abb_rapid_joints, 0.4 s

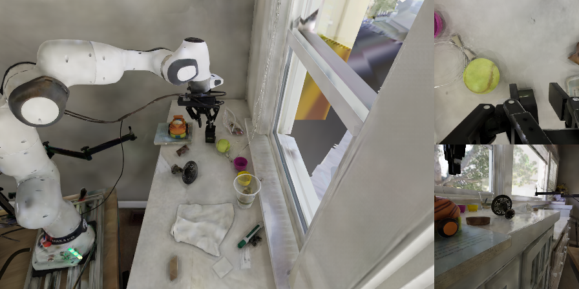R joints 9 6 9 -102 -5 111 -40, 586 168 156, 6 -5 -100, -86 50 -8, 37. Camera 375 -617 753, 24 71 -66, 95 -32 0
MoveAbsJ [8.9,5.8,9.0,-101.6,-5.0,111.0,-39.7], vmax, fine, tool0;
g_MoveTo 37.2;

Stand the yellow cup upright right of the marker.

MoveAbsJ [4.8,5.7,5.5,-101.8,-3.8,111.2,-43.6], vmax, fine, tool0;
g_MoveTo 36.8;
